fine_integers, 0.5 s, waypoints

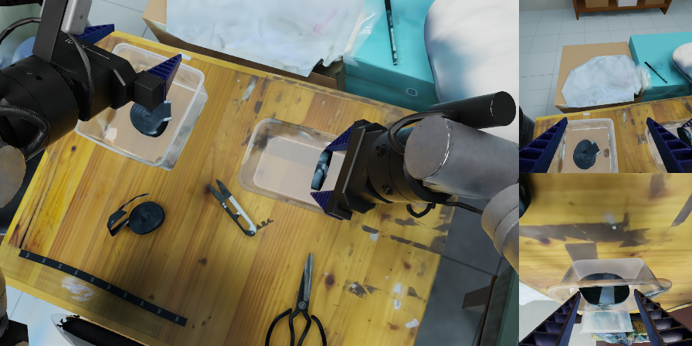R 396 -16 34, -1 56 -83, -100 -2 0, 71. L 435 223 241, 80 -12 -59, -14 -99 1, 103. Camera 209 -142 857, 18 25 -95, 35 -92 -18
39609,-1601,3430,-19011,18688,5787,7075,43533,22283,24055,27287,-1876,13874,10340

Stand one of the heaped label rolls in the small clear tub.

40203,-2817,9850,-20292,15901,4292,7794,43533,22282,24055,27287,-1876,13874,10340
